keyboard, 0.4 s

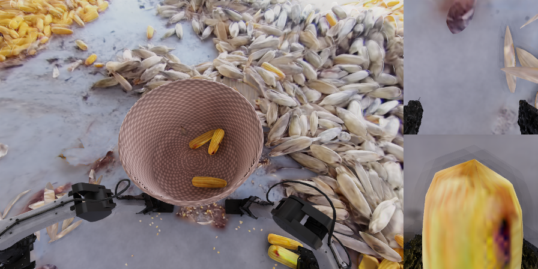R 392 939 -100, -5 100 4, -37 1 -93, 72. L -611 712 -56, -25 96 -14, -48 1 88, 78. Camera 954, -2 86 51, 100 2 0

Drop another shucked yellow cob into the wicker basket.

R> a7 w3 x1 L> x1
